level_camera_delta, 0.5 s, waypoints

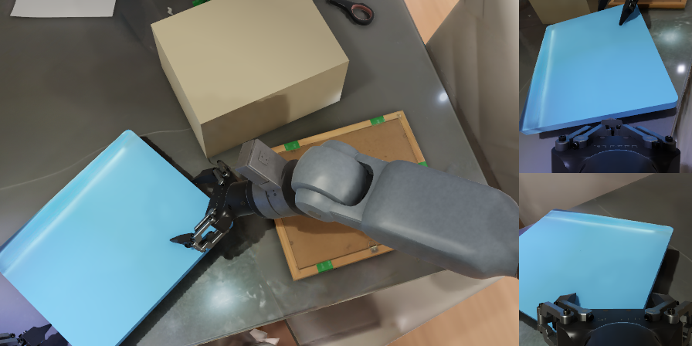R -125 978 322, -73 67 8, 24 15 96, 103. L -314 978 141, 37 72 59, 66 24 -71, 0. Camera 1028, 0 93 37, 100 0 0

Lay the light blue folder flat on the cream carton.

R486465477498496503497 L509463507502504499500
